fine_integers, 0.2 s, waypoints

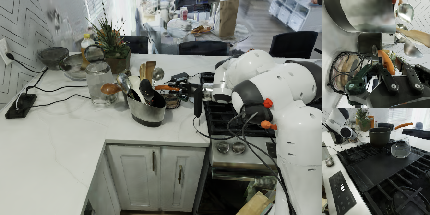R 707 -113 142, 83 54 -13, 12 6 99, 36. Camera 30 471 762, 61 -47 -64, -61 -79 0
70655,-11275,14184,9624,17366,15345,3599

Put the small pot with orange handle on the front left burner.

71504,-11519,13802,9764,17243,15068,3558
